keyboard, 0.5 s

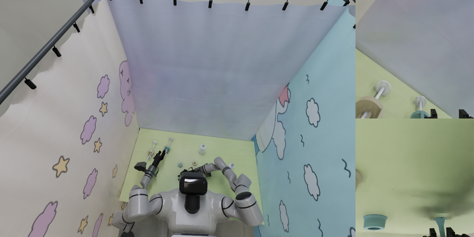R -6 1292 319, -84 53 -14, 16 -1 -99, 21. L -142 1206 485, 37 21 90, 74 -65 -15, 40. Camera 1321, -1 84 55, 100 2 0

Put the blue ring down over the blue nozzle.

R> d24 r36 w25 i1 e2 l6 z29
